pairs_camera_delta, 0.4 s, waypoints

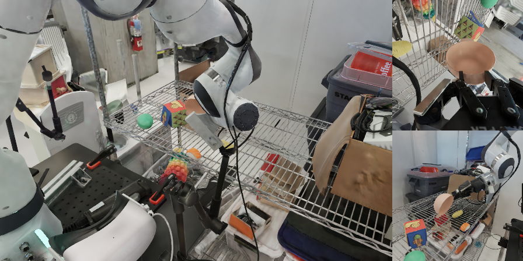R 43 -85 994, -22 -16 96, -67 -69 -27, 45. Camera 655, 0 -83 -56

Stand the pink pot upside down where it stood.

position x=-10 y=-7 z=+27 rotation rx=+10.3 ry=+7.6 rz=-33.5 grip=-40
